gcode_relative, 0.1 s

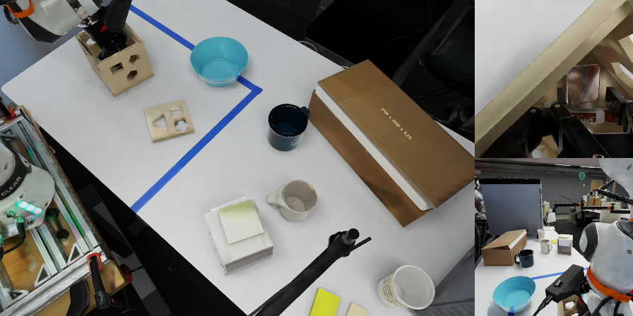R 402 244 53, 20 -18 -96, -67 -74 0, 47. Camera 219 -544 842, 28 36 -89, 79 -61 0

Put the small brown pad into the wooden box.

G91 G1 X-0.5 Y-0.1 Z-0.2 A0.0 B0.0 C0.0 S47.1
